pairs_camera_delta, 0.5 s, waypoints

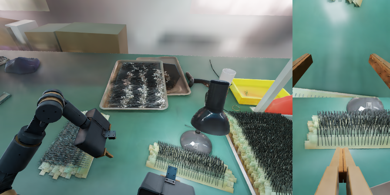R 79 263 465, 23 7 97, 95 20 -24, 0. L -137 190 550, 44 68 59, 3 64 -77, 72. Base. Camera 573, 1 -77 -64

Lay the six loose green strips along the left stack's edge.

R: position x=-1 y=+0 z=+0 rotation rx=+0.0 ry=-0.1 rz=-0.1 | L: position x=+0 y=+0 z=+0 rotation rx=+0.0 ry=-0.1 rz=-0.1 grip=-1 | base forward=-1 left=-24 turn_left=+0.1
